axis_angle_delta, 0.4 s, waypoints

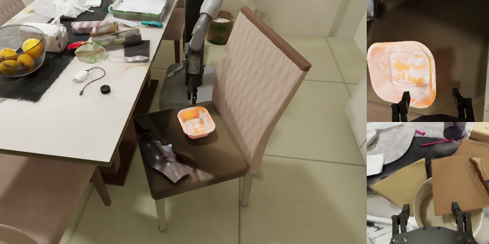R 461 -217 143, 79 13 -60, 15 -99 -1, 72. L -60 572 -219, -1 43 -90, 40 -82 -40, 72. Camera -183 1629 710, 11 -69 -72, -99 -15 -1

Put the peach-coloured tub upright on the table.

left position: 0.0 0.6 -2.0; rotation: -0.46 0.55 -0.70 0.6; gripper: 6.5
